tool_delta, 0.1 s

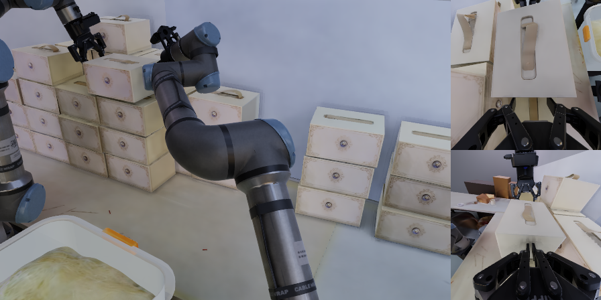R -261 387 1272, -69 53 49, 50 -14 86, 9. L -475 387 1388, 37 93 -3, -49 17 -86, 73. Camera 831, 0 47 88, 100 0 0

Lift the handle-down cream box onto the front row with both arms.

R493499515501500499501 L494500511500501500499
